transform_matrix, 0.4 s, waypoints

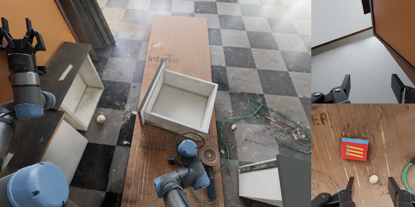R 405 -186 105, -10 2 -99, -17 -99 -1, 51. L 695 437 779, 82 18 55, -31 94 16, 61. Camera 256 -72 1091, 49 5 -87, 11 -99 0
right matrix: 0.981 -0.166 -0.102 0.405 -0.164 -0.986 0.025 -0.186 -0.105 -0.008 -0.994 0.105; gripper: 0.051
left matrix: 0.483 -0.314 0.818 0.695 0.302 0.936 0.181 0.437 -0.822 0.159 0.547 0.779; gripper: 0.061

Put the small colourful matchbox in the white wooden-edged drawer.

right matrix: 1.000 -0.001 0.004 0.361 0.000 -1.000 -0.009 -0.189 0.004 0.009 -1.000 0.058; gripper: 0.050
left matrix: 0.483 -0.315 0.817 0.695 0.302 0.936 0.182 0.437 -0.822 0.159 0.547 0.779; gripper: 0.060
